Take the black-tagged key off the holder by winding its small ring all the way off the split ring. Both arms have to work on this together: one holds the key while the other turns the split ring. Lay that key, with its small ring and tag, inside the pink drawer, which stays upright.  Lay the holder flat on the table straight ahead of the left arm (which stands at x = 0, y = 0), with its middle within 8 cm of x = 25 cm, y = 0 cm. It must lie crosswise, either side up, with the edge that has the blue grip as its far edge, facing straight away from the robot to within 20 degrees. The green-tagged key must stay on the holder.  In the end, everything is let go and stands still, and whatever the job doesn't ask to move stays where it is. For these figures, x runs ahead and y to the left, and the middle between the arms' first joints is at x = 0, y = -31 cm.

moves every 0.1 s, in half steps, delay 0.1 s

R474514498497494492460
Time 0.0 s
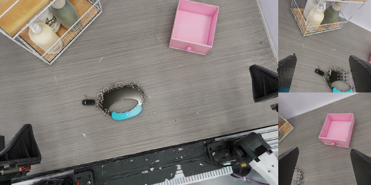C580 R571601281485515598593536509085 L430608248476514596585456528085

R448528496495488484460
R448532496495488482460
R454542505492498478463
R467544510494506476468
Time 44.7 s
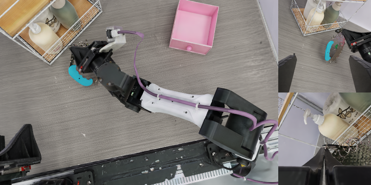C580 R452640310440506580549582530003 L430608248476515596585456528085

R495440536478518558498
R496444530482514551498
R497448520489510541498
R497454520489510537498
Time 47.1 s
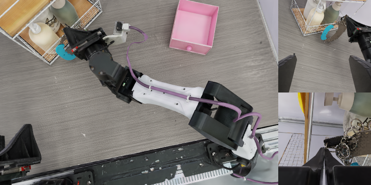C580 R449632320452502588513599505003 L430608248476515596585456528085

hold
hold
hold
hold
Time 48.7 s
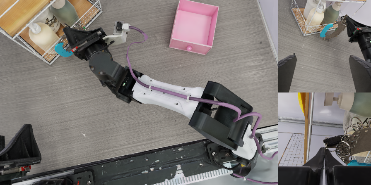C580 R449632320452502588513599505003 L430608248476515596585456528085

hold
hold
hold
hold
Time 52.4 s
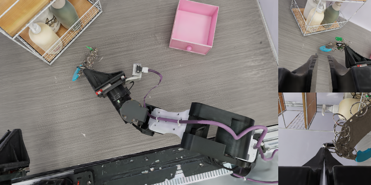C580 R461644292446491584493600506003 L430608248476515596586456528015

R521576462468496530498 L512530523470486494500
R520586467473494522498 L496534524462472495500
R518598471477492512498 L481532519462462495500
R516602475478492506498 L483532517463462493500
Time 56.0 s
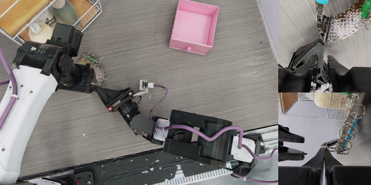C580 R466662282442496581505599509003 L464653283497600502513499599015

R500488500505500508498 L499502492492490497500
R500488500505500508498 L495500488492492499500
R500488500505500508498 L493500488492494499500
R500488500505500508498 L493500486490494501500
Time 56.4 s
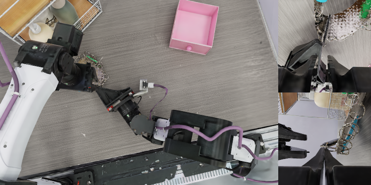C580 R466661282442496581505599509003 L464654283499600502510499599015

R500488500505500508498 L493500486490496501500
R500488500505500508498 L495500488492496501500
R500488500505500508498 L495498488494498500500
R500488500505500508498 L497496488
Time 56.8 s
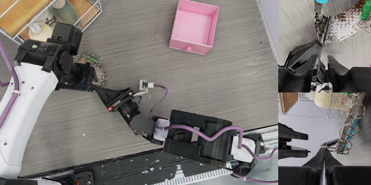C580 R466661282442496581505599509003 L464654283500600500509500600015

R500488500505500508498 L497496492
R500488500505500508498 L500496496
R500488500505500508498
R500488500505500508498
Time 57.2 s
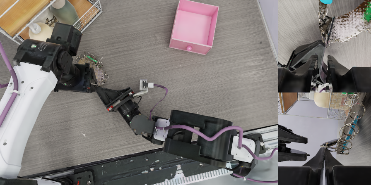C580 R466661282442496581505599509003 L464654282499600498508502600015

R500488500505500508498
R500488500505500508498
R500488500505500508498
R500488500505500508498
R500488500505500508498
R500488500505500508498
R502488500505500508498
R502488500505500508498
R502488500505500508498
R502490500505500508498
R502488500505500508498
R502488500505500508498
R500490500502500506498 L494508500500488496500
R500490500 L488516499502476494500
R502490500 L482526497501466490500
R502490500 L479532493501462488500
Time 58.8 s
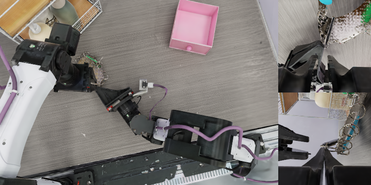C580 R466661282442496581505599509003 L463655283501600498503502600015

R502490500 L484526495503460488500
R502490500 L490518501507460487500
R502490500 L496510502505470490500
R502488500 L496514502506480494500
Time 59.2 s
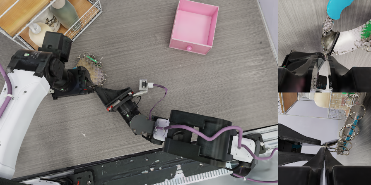C580 R466661282442496581505599509003 L460659282506600498485503599015

R502488500 L496518502504490496500
R502488500 L498518496502494498500
R502488500 L500516494
R502486498502500506498 L502518494
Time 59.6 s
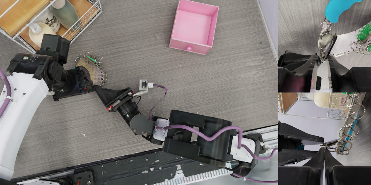C580 R466662282442496581505599509003 L459661283507600500480501598015

R502486498502500506498 L501520492
R502484500502500506498 L503522490
R502484500503500508498 L503520488
R502484500503500508498 L503516488
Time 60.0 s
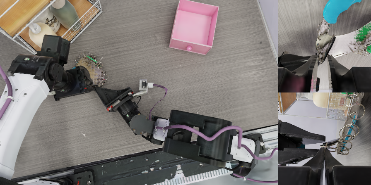C580 R466662283442497582506599509003 L459662284507600501479500598015

R502482498503500508498 L503514488
R502482500503500508498 L503514486
R502482500503500508498 L503514486
R502482500503500508498 L503514486
R502480500503500510498 L501512488
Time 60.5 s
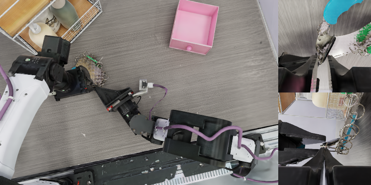C580 R466663283442497582507599508003 L459663284508600502478500598015

R502476500503500512498 L501506488
R502472500503500512498 L499502488
R502470500503500514498 L501500490
R502470500503500514498 L499500490
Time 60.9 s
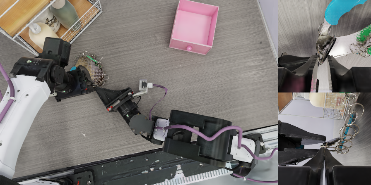C580 R466664282442499581509599508003 L459664283508600502478500597015

R502470500503500514498 L499500490
R502470500503500514498 L499500490
R502470500503500514498 L501500490
R502470500503500514498 L501500492
R502470500503500514498 L499500492
R502470500503500514498 L499500492
R502470500503500514498 L500500494
R502470502503502514498 L502500496
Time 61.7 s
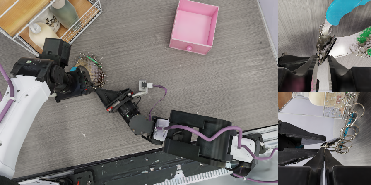C580 R465664282441499581509599508003 L459664283508600501477501597014

R502470502503502514498
R502470502503502514498
R502470502503502514498
R502470502503502514498
R502470502503502514498
R502470502503502514498
R502470502503502514498 L500492500
R502470504503502514498 L500484500
R502470504503502514498 L498478498
R502470504503502514498 L496470500
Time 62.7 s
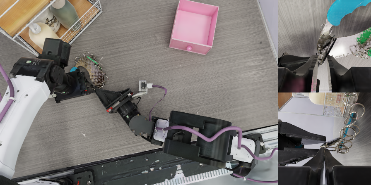C580 R465664281441499581508599508003 L459664282508600500477502597014

R502472506503502512498 L494466500500502498495
R502474506503502512498 L494464502500502498495
R502476504503500510498 L494468506
R500478504505500510498 L497472510506500500500
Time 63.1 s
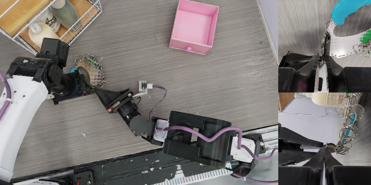C580 R465663281441497581506599508003 L459662280508600497478505598008

R500480504503500508498 L497476510508500499500
R500482504502500506498 L497476510506500500500
R500484504502500506498 L497478510506500500500
R500486502 L495482512
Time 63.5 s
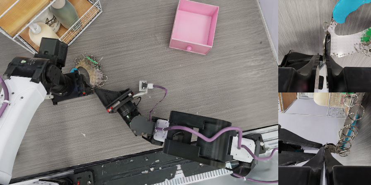C580 R465662281441496581505600508003 L459660279508600497479504598008

R500486500 L495484514506498502500
R500486500 L495484514506498502500
R500486500 L495484514506498502500
R500488500 L495488514506498502500
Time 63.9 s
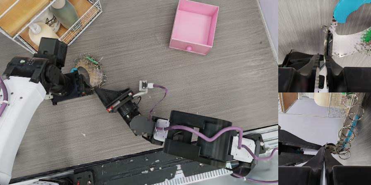C580 R466661282442496581505600508003 L459660279509600497479505598008

R498492498 L495492512506498502500
R498492494 L497496514506498502500
R495492490 L497498520508498501500
R495492490 L497498520508498501500
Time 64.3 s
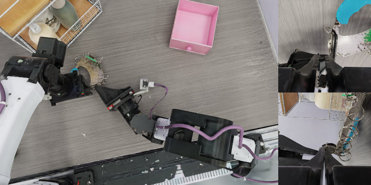C580 R466661283443496582505600508003 L459658279509600496479505598008

R495492490 L497500518508498501500
R497492492 L497502516506498502500
R498492494 L499502512
R498494494 L499502508
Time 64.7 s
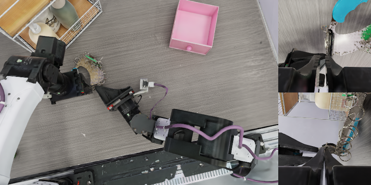C580 R466661283443496582504600508003 L459658280509600499479503598008

R498494494 L498502504
R498494496
R500494498
R500494500
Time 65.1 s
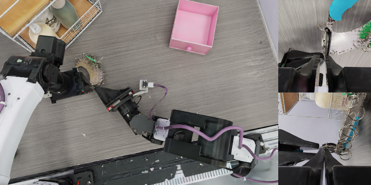C580 R466661283442496581504600508003 L459658281509600500479502598008

R502494500
R502494500
R502494500
R502494500
R502494502
R502494500
R502494500
R502494500 L498500494
R502494500 L493500492
R502494500 L491500489
R502494500 L493502482
R502494500 L494506478
R502494500 L498510474
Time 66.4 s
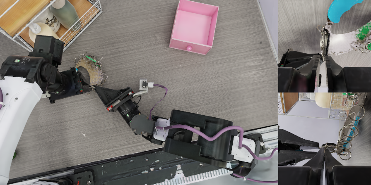C580 R466661283442495581504600509003 L457658281508600501477501597008

R502492500 L498518476
R502492500 L499526482
R502492500 L499530488
R502492500 L499530490
